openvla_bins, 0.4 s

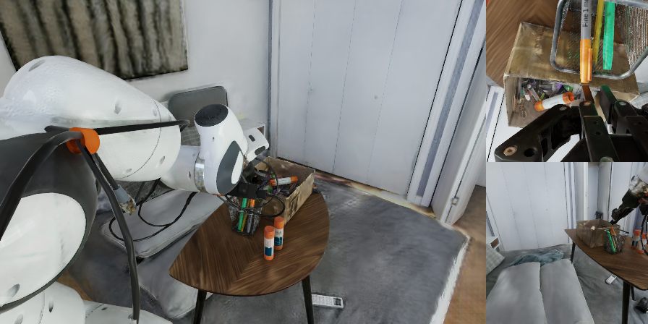R 21 68 823, 25 47 85, -94 -11 33, 15. Camera 603, -2 -88 -47

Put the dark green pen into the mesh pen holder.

147 118 162 80 105 120 46
